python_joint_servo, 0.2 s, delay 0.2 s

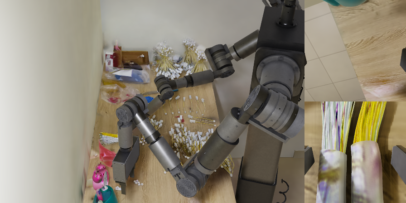R joints 141 -98 -137 -45 15 47 23, 630 1 27, 65 25 -72, 36 -93 0, 65. L joints -115 -86 105 -110 -13 134 -20, 447 430 186, -2 2 -100, -1 -100 -2, 80. Camera 37 1524 1361, 23 -78 -58, -96 -28 0
right.servo_j([2.454, -1.712, -2.396, -0.790, 0.254, 0.819, 0.408])
right.gripper.move(0.065)
left.servo_j([-2.009, -1.505, 1.830, -1.922, -0.220, 2.344, -0.352])
left.gripper.move(0.080)

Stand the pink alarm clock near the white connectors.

right.servo_j([2.459, -1.708, -2.391, -0.821, 0.254, 0.858, 0.408])
